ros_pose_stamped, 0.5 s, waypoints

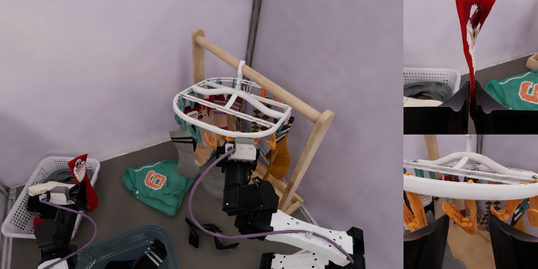R 269 -272 463, 86 -46 20, -47 -88 1, 50. L 460 195 256, 90 -40 20, -41 -91 1, 5. Camera -121 -16 1013, 62 -24 -74, -38 -93 -1
right_pose: {position: {x: 0.2695, y: -0.2724, z: 0.4628}, orientation: {x: 0.615, y: -0.150, z: 0.750, w: 0.193}}
right_gripper: {position: 0.0499}
left_pose: {position: {x: 0.4602, y: 0.1947, z: 0.2557}, orientation: {x: 0.619, y: -0.129, z: 0.757, w: 0.162}}
left_gripper: {position: 0.0047}

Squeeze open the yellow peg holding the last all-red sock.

right_pose: {position: {x: 0.2693, y: -0.2726, z: 0.4632}, orientation: {x: 0.614, y: -0.151, z: 0.750, w: 0.192}}
right_gripper: {position: 0.0503}
left_pose: {position: {x: 0.4919, y: 0.2586, z: 0.2608}, orientation: {x: 0.614, y: -0.093, z: 0.778, w: 0.094}}
left_gripper: {position: 0.0000}
